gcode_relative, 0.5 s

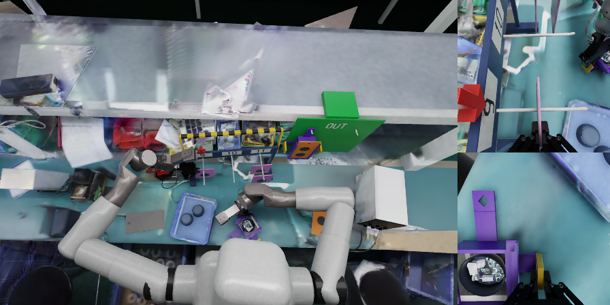R 276 -16 43, -6 9 -99, 85 53 0, 8. L 417 181 218, 9 -67 -73, -99 -12 -1, 4. Camera 77 54 1222, 39 -1 -92, 2 -100 2

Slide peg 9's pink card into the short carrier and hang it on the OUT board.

T1 G91 G1 X34.0 Y-85.8 Z61.3 A10.4 B-3.9 C-16.2 S0.0
T2 G91 G1 X-50.8 Y-6.1 Z2.1 A-0.1 B0.2 C-0.2 S0.0
